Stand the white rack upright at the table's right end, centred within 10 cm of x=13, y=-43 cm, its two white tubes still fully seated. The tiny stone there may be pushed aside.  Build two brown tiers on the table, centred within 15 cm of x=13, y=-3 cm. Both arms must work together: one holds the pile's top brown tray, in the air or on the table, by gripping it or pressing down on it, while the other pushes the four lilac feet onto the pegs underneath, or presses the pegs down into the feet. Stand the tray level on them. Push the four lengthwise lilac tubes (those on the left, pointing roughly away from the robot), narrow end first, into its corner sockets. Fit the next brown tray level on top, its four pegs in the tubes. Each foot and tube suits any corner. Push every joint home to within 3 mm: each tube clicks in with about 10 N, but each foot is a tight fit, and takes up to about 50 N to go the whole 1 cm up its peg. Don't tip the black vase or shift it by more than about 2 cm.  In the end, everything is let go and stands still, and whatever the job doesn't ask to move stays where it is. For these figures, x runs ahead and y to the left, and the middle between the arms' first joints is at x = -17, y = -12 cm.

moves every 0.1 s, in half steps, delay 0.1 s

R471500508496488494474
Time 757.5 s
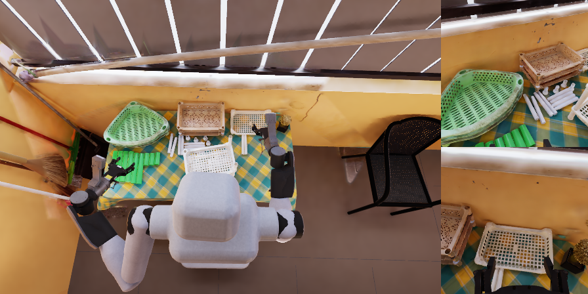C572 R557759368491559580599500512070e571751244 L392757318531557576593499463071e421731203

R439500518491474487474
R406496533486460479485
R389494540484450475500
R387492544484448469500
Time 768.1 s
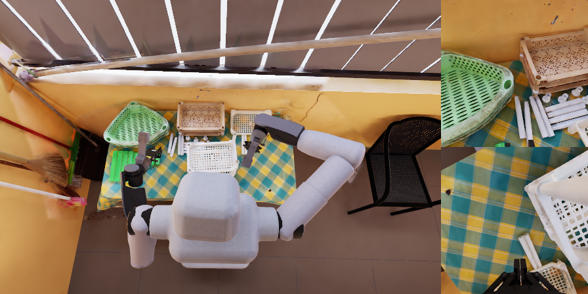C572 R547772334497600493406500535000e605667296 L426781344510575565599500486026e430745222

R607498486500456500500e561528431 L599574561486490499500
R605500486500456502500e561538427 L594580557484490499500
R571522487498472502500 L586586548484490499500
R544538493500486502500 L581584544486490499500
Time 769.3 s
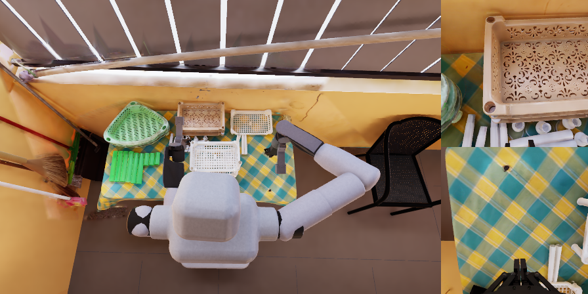C572 R569779331499600491400499502000e615675284 L453805363501584554600499499026e452752248

L498506494
L500504496
hold
hold
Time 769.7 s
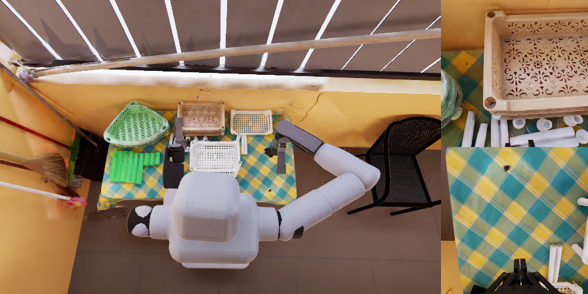C572 R569779331499600491400500502000e615675285 L453806362501584554600499499026e452752247

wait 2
R477494520500512500540
R455488539500522500540
R428478563502530500535
R413474574502540500515
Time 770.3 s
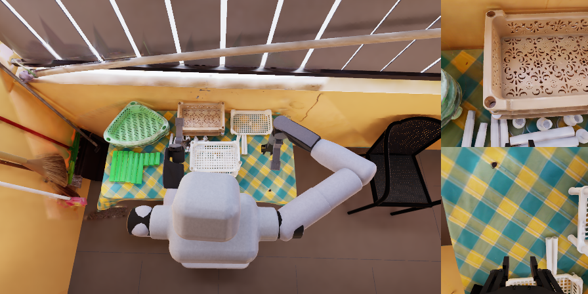C572 R563777336498600491401499515035e611674290 L453806362501584554600499499026e452752247

R406472581502542500500
R406474581502540498500
R404474581500542498500
R403474579500542500500
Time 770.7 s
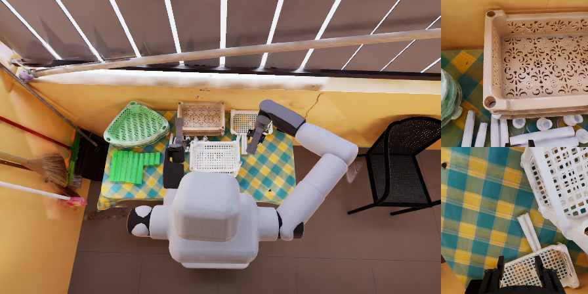C572 R545771352496600492411500546044e597672304 L453806362501584554600499499026e452752247

R403474579502542500500e406488555
R403474579502542500500e397490549
R405472569502546498500
R400476553502554500500
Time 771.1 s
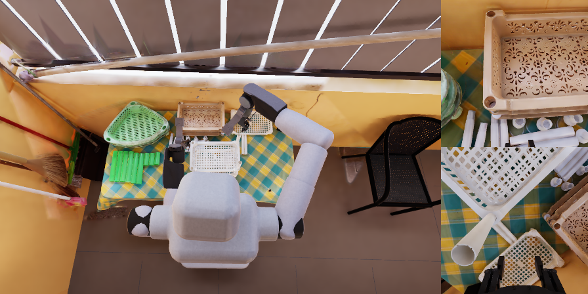C572 R526766368493600494431500573044e580671315 L453806362501584554600499499026e452752247

R407496485500558500500
R420508426500560500500
R432512397498556500500
R439510400500554500500
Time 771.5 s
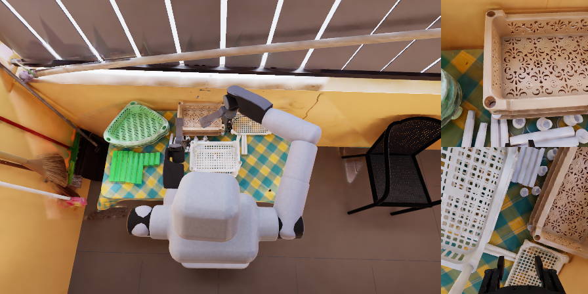C572 R507765361492600499477499597044e573673317 L453806362501584554600499499026e452752247

R452510419498540500500
R463508434498526502500
R482504469500514502500
R493504484e498496500
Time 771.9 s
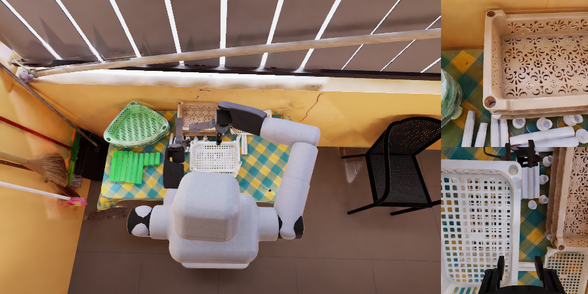C572 R499767349491600501499499600044e575677317 L453806362501584554600499499026e452752247

Re494488500
hold
hold
hold
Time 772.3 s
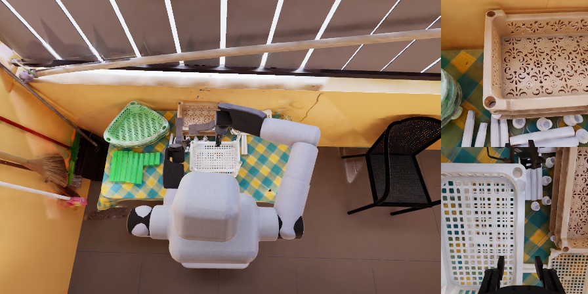C572 R500767349491600501499499600044e575678317 L453806362501584554600499499026e452752247

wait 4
R500520498
R498540500
R500556496
R502558498
R502548496e488514503
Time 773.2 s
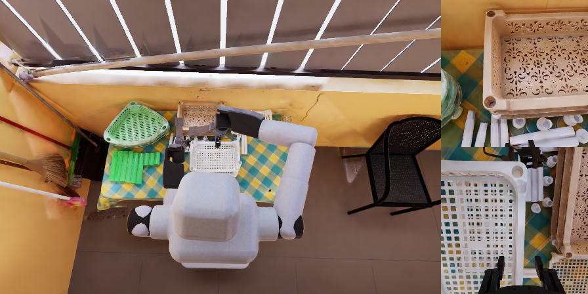C572 R499776349491600502499498600044e574681318 L453806362501584554600499499026e452752247

R502538498e486508503
R502520502
R502508500
hold
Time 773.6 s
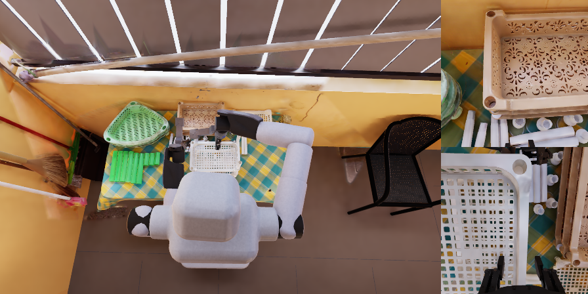C572 R499780349491600501499499600044e572683318 L453806362501584554600499499026e452752247

hold
hold
R500502500498500500460
R500502500498500500460
R500500502500500500470
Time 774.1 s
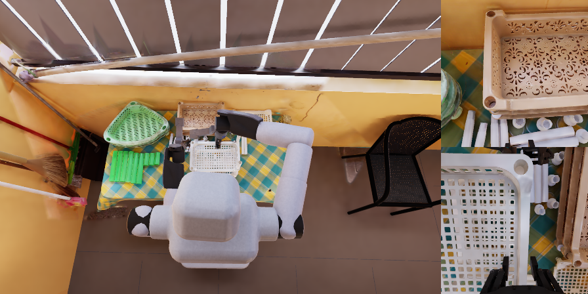C572 R499781348491600500499499600022e572683318 L453806362501584554600499499026e452752247

R500500500500500500487
R500500500500500500487
R500500500500500500487
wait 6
R511472491500494500490
R523442480500488500490
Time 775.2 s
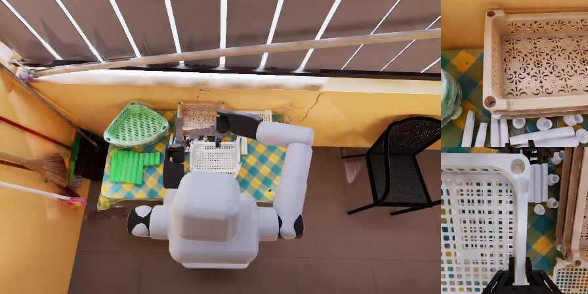C572 R500780348491600500498500600014e573681317 L453806362501584554600499499026e452752247

R553448482502470500490
R579472486502452500490
R597490485500450498490
R593494487502450498490
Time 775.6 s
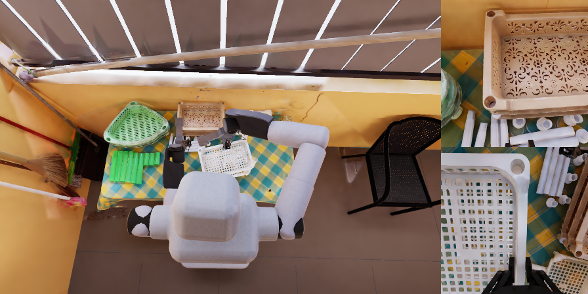C572 R511773343491600498471500596014e582672314 L453806362501584554600499499026e452752247

R593496485500450498490
R591496483500450500490
R591496485500450500490e563494457
R593498481500450500490e563504453
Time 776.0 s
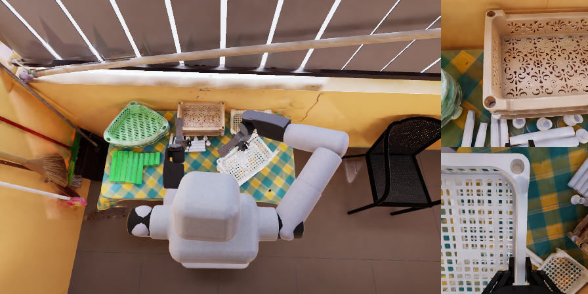C572 R532773339494600495432500573014e594666305 L453806362501584554600499499026e452752247

R589498482500452500490
R589498480500452500490
R589498484500452500490
R589498484500450500490e554522446
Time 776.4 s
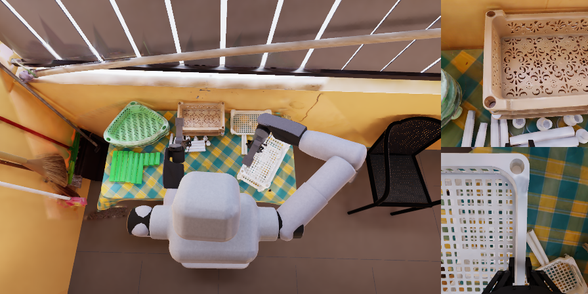C572 R547774335496600493411499546014e604666297 L453806362501584554600499499026e452752247

R587498484500450500490e554530442
R583500480498452502490
R567518485498464502490
R551534490500476500490
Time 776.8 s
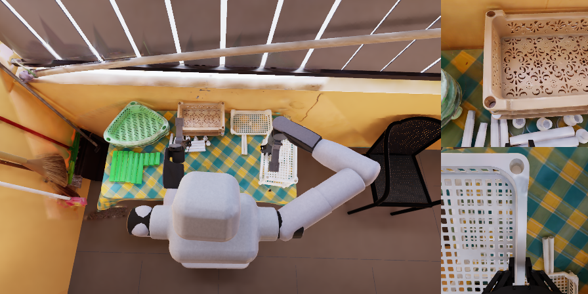C572 R566775332499600492400499507014e613671287 L453806362501584554600499499026e452752247

R527538492500488500490e511534489
R508534493e506532498
R500518498
R500506500
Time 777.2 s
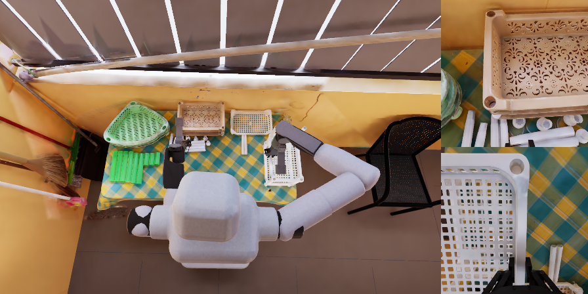C572 R569781331499600492400499501014e615675285 L453806362501584554600499499026e452752247

hold
hold
R502502500500500500514 L503518512
R502502500500500500514 L506536522
R502500500500502500511 L506546530
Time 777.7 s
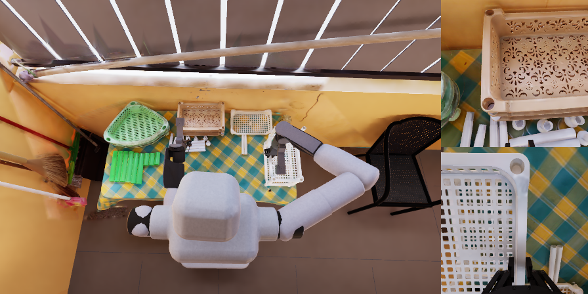C572 R569781331499600492400499501020e615675285 L453808364501584554600500499026e451752248

L506546534e479502538
L504534530e471502536
L496522526
L499508516
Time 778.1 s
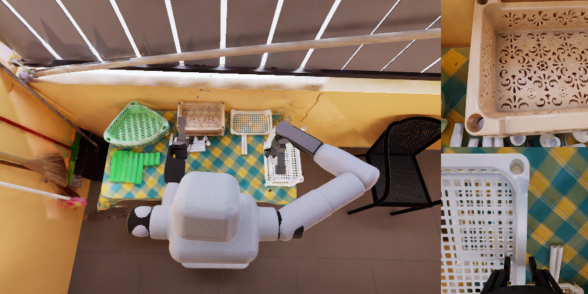C572 R569781331499600492400499502026e615675285 L454817370501585553600499499026e449752254

L500500506
hold
hold
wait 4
R500468502 L500500500500500500474
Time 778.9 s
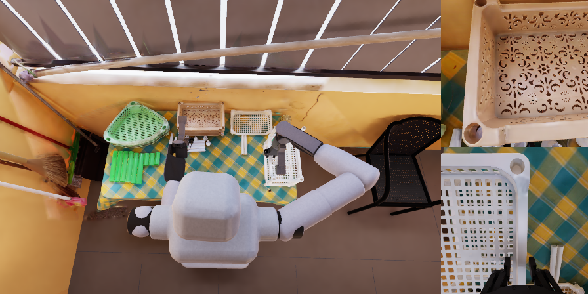C572 R570781331499600492400499502026e615675284 L454817371501585553600499499026e448752255

R500436502 L500500500500500500474
R471442516500522506500 L500500500500500500485
R444464524501548512500 L500500500500500500485e476500504
R430502529499562514500 L499498492500500500485e470502496
